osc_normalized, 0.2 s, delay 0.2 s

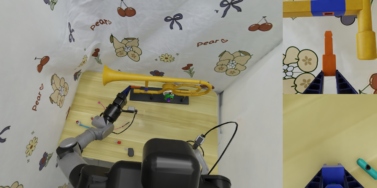R 250 -258 32, 42 -28 -87, -55 -83 0, 28. L 562 151 176, 87 -50 1, 1 0 -100, 19. Camera 20 56 1292, 41 2 -91, 7 -100 1

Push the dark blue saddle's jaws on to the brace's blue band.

[0.112, 0.032, 0.115, 0.009, -0.002, -0.014, 1.00, 0.000, 0.000, 0.000, 0.000, 0.000, 0.000, 1.00]
